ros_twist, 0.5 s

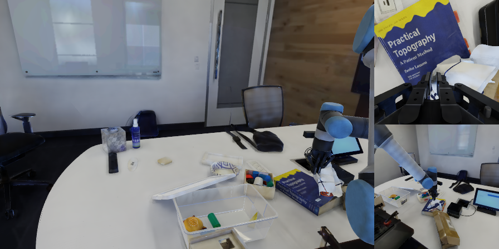R 546 -220 140, 0 0 -100, -21 -98 0, 9. Camera -142 603 661, 90 -28 -34, -29 -96 4

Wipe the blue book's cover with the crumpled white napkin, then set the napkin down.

twist: {linear: {x: -0.008, y: 0.017, z: 0.044}, angular: {x: 0.00, y: 0.00, z: 0.00}}
gripper: {position: 0.000}
